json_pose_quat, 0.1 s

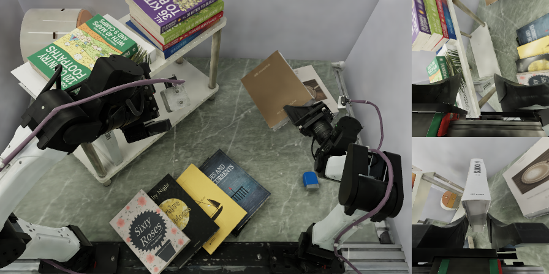R 407 -290 143, 93 36 -8, 17 -60 -79, 40. L 255 123 375, 70 -38 -61, -71 -36 -60, 81. Camera -180 6 957, 52 -4 -86, -1 -100 4
{"right": {"position": [0.407, -0.290, 0.143], "rotation": [0.406, -0.708, 0.194, -0.544], "gripper": 0.040}, "left": {"position": [0.255, 0.123, 0.375], "rotation": [0.080, -0.701, 0.559, -0.436], "gripper": 0.081}}

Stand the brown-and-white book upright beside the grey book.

{"right": {"position": [0.402, -0.270, 0.157], "rotation": [0.379, -0.706, 0.050, -0.597], "gripper": 0.028}, "left": {"position": [0.269, 0.086, 0.380], "rotation": [0.037, -0.654, 0.607, -0.451], "gripper": 0.080}}
